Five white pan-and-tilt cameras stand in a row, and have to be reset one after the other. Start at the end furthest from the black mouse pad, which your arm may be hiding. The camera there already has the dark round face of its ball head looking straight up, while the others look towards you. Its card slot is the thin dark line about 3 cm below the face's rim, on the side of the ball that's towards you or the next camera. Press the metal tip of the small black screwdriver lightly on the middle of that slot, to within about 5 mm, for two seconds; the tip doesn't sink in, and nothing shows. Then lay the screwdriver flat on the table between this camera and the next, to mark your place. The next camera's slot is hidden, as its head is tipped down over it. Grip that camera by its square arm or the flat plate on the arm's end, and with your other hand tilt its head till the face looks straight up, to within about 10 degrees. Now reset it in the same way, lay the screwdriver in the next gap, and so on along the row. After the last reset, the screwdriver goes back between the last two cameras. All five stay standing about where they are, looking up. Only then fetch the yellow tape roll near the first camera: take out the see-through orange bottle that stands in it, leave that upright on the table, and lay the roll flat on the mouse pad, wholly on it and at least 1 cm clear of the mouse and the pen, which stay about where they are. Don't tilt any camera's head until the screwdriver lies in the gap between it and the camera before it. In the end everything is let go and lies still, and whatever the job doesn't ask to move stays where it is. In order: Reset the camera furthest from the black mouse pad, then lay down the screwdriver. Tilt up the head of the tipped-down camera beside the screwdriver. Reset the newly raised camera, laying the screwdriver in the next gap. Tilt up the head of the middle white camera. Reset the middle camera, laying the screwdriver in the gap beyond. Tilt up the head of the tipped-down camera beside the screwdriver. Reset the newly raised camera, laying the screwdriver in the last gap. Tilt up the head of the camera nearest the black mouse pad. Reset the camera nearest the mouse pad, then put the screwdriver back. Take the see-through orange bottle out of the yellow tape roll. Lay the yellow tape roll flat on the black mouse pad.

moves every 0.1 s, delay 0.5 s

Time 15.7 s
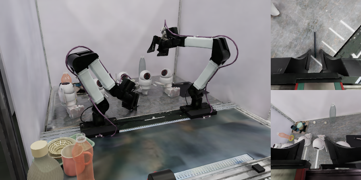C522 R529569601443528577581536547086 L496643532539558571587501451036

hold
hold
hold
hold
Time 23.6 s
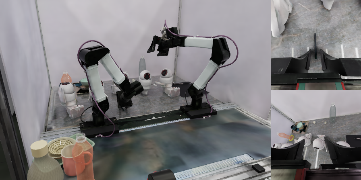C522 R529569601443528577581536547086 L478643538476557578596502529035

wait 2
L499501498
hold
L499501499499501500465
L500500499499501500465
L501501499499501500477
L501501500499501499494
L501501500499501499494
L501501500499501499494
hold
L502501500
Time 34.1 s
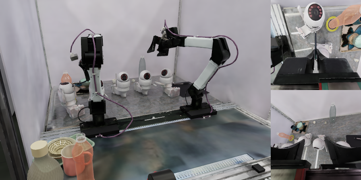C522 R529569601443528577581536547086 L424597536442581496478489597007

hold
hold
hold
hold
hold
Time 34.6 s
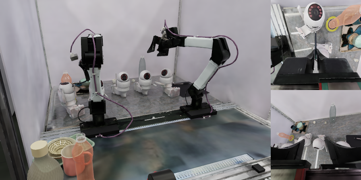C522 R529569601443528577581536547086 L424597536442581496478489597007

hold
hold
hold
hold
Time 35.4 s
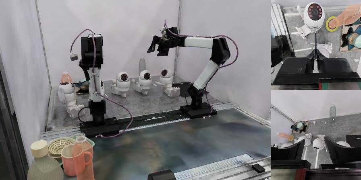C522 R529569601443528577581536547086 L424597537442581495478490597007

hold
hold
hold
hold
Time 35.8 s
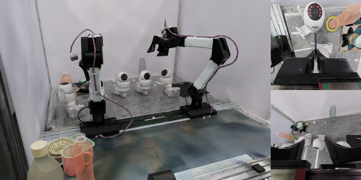C522 R529569601443528577581536547086 L424597537442582495478490597007

L505498499500498500494
L509496499500497500494
L514491504499503502494
L517485509500509504494
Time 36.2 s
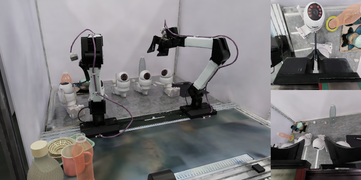C522 R529569601443528577581536547086 L424597537442582495478490597007

L511483509501514506494
L503484507502517508494
L495488502501518510494
L493490500500520512494
L493493500500521512494
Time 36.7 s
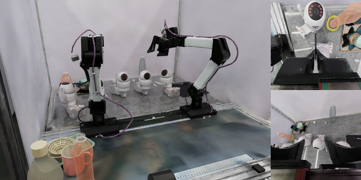C522 R529569601443528577581536547086 L428597539442582497482491598007

L493495502500521512494
L494497503500522512494
L495498502500522512494
L498500501501523511494
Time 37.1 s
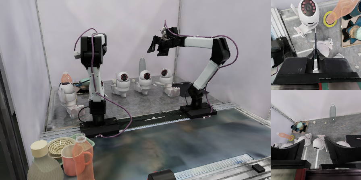C522 R529569601443528577581536547086 L429596538439579503494492600007

L500501499501523509494
L505504496502524507494
L510507494503525504494
L516512492504528502494
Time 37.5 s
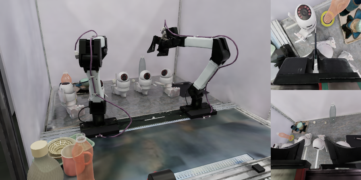C522 R529569601443528577581536547086 L428598536436575514517496599007

L520516491505530500494
L511513495509528507494
L501509499513526515494
L492512507515518517494
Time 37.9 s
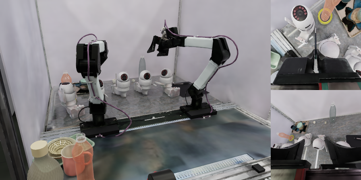C522 R529569601443528577581536547086 L429602532436573525535498594007

L486514513515510517494
L485520514510503513494
L488525513507500509494
L491520513508498506494
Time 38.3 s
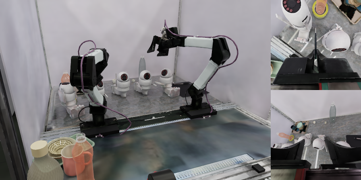C522 R529569601443528577581536547086 L432610525443568547560496580007

L494516514509498504494
L495511517511498503494
L496510517512498502494
L496511518512498502494
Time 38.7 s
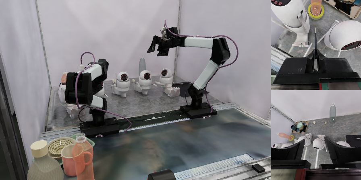C522 R529569601443528577581536547086 L429622525440561552566500576007

L498511519512498502494
L499512518510498502494
L499513516508498502494
L500513514507499502494
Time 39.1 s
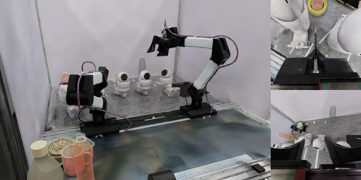C522 R529569601443528577581536547086 L429630525439560552565501576007

L500511512507499501494
L500508510506499501494
L500507507504499502494
L500503507504499501516
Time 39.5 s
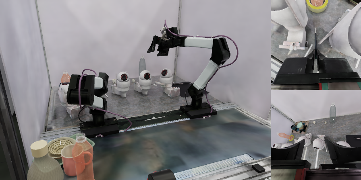C522 R529569601443528577581536547086 L428638526438559552565501576007

L501501505503500501516
L502501503503500500514
L503501503
L503502503
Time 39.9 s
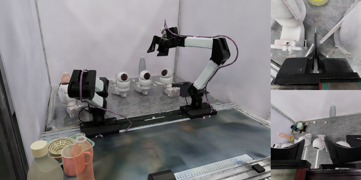C522 R529569601443528577581536547086 L428643527437559551564502577007

L503502503
L503502502
L503501501
L503501501
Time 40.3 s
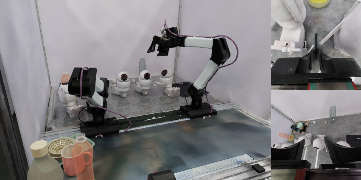C522 R529569601443528577581536547086 L427643527436557551563503577021

L503501501
L502501500
L502501500
hold
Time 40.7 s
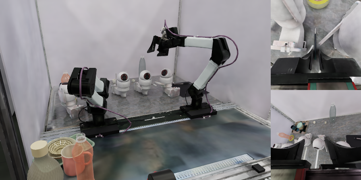C522 R529569601443528577581536547086 L428643528435556552563501578021

hold
hold
hold
L500491494497501500500
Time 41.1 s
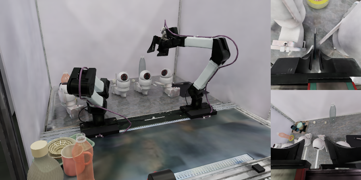C522 R529569601443528577581536547086 L428643528436556552563500577021

L500482487494500500500
L499470484492500501500
L497460483492499502500
L496454486493499503500
L496453486494500503500
L500448490491506503500
L503442495488512503500
L505440501485517503500
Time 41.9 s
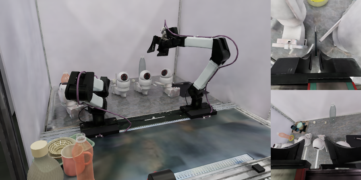C522 R529569601443528577581536547086 L429639525438560550565504576021

L505444505481521504500
L502457504478523505500
L500466504478523505500
L498472504479524504500
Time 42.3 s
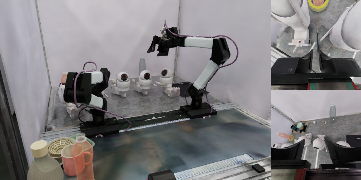C522 R529569601443528577581536547086 L430625523441564549568508573021

L499474505480525503500
L498474507481525503500
L498475508482526502500
L497475508484527502500
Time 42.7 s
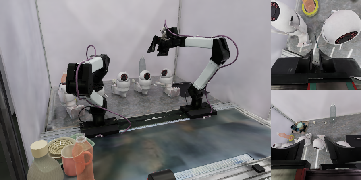C522 R529569601443528577581536547086 L433612526450573547581520555021

L496475508485527501500
L496474508486528500500
L495474510486529500500
L494474511488529499505
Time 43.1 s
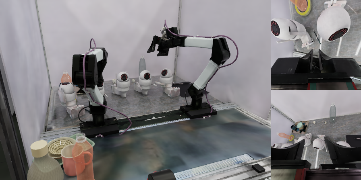C522 R529569601443528577581536547086 L434607527460582540591530529021

L493474512489530499505
L491475514490531499506
L490475516490532499500
L488476520491532499500
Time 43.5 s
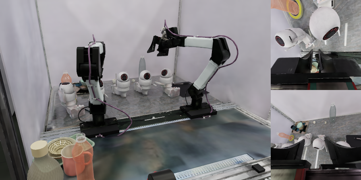C522 R529569601443528577581536547086 L434603531473591531595530497022

L486476523493532498500
R481501488505496499500 L484479526494532497500
R462502475509493499500 L483481528495533496500
R445503464514490499500 L484486531497533495505
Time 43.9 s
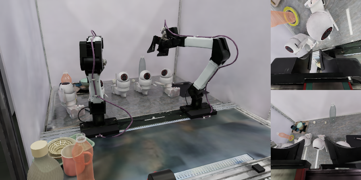C522 R529569601443528577581536547086 L433599535483595526593525472028

R442504463516491499500 L486489532498533494505
R445504466517494500485 L489494533500532491505
R447502465517495501485 L491496533501531490500
R447503461516494502471 L494500533503530487500
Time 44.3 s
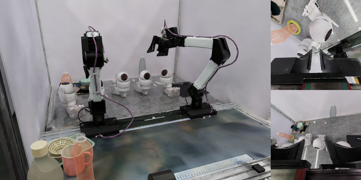C522 R524569598439526575578535551086 L429595543493598519582516445028

R447505458515494502481 L497503533505530486500
R449508457514494502468 L500506534507530484500
R450510455514495502480 L502508536510530483500
R452510453514495503469 L500515541513528484500
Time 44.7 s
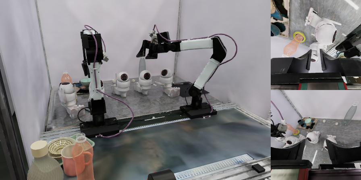C522 R504572582428519567569526568072 L426596554507599514565507424033

R452509452514496503482 L497522544515525484500
R453508449514495504486 L493530537513519487500
R452505447513495505500 L489536532512513490500
R451503449511494505500 L490533519510508493500
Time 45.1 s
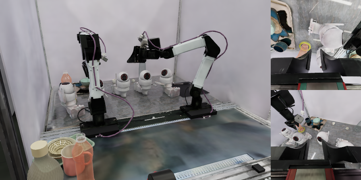C522 R486577565420512558560516579035 L425602564525596511544499410033

R450504452508493504500 L494530507507506494500
R454500474505497504500 L497522498504504495500
R459497492503500504500 L497517496502502496500
R473491503502502505500 L497508498502501497500
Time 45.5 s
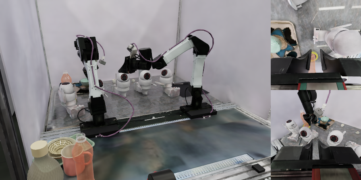C522 R471589546414509551551503586016 L424615573541591509526497404033

R486487504501502505500 L496502500503501498500
R494486506501502504500 L495498502504500498500
R496486505501502504500 L495496502504500498500
R496487505501502504500 L495496502503500498500
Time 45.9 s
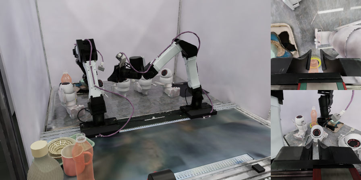C522 R456595533411507544544497590016 L424624572546589507522496403033

R496487505500502504500 L496495502503500498500
R497489505500502503500 L496495502503500499500
R498494504 L498495502
L499496503
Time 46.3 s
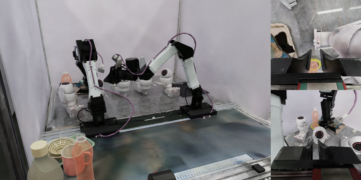C522 R453595533411505544544497590016 L424626572546588507522496403033

R500503500 L499496502
R500503499 L499496502
R500503499 L499497502
L499497502
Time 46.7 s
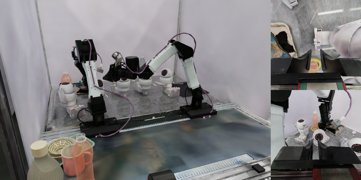C522 R452591534411502546546499589016 L423626572548587509522497403033

L499497502
L499497501
L499497501
L499497501
